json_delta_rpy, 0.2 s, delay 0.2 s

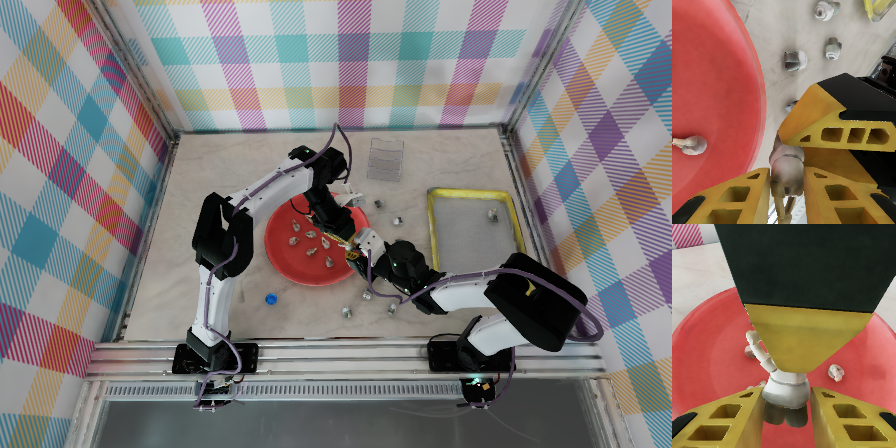R 244 -30 111, 60 72 -34, 78 -62 8, 23. L 261 -11 135, -38 -44 -81, -52 -62 59, 17. Camera -168 -3 946, 50 2 -86, -1 -100 -2

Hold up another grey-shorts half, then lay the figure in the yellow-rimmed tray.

{"right": {"grip": 0.00}, "left": {"position": {"x": -0.1, "y": -0.2, "z": -0.4}, "grip": 0.47}}
